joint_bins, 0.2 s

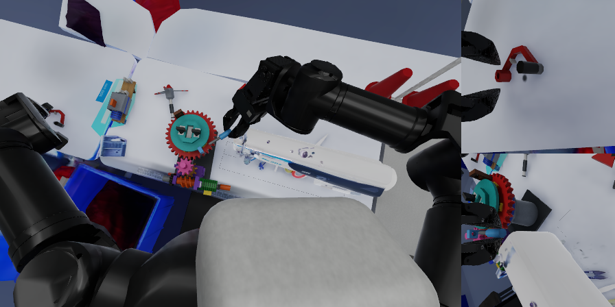R joints -86 -18 92 -96 155 -26 -68, 343 112 215, -35 33 -88, -70 -72 0, 16. L joints 101 121 -4 -42 15 -3 10, 295 862 29, 30 54 -78, -87 49 0, 40. Camera 149 58 863, 20 5 -98, 24 -97 0

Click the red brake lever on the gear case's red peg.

128 128 128 128 128 128 128 0 142 129 136 142 132 121 127 116
